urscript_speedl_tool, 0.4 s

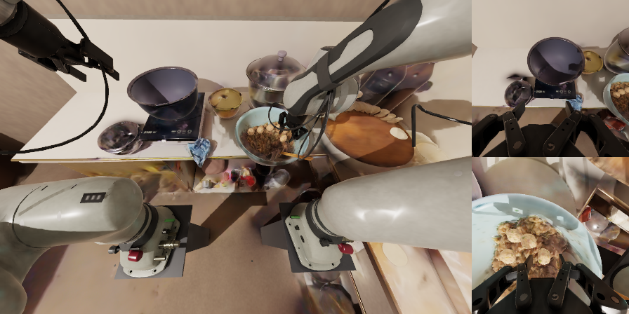R 250 496 422, -1 100 0, 55 1 -83, 62. L -375 209 386, 0 88 48, 100 -3 4, 88. Camera 606, 1 86 52, 100 -1 0

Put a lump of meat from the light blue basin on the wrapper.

speedl(in_tool([-0.005, 0.000, 0.032, 0.00, 0.00, 0.00]), a=5) # right
rq_move(75) # right
speedl(in_tool([0.000, 0.000, 0.000, 0.00, 0.00, 0.00]), a=5) # left
rq_move(0) # left
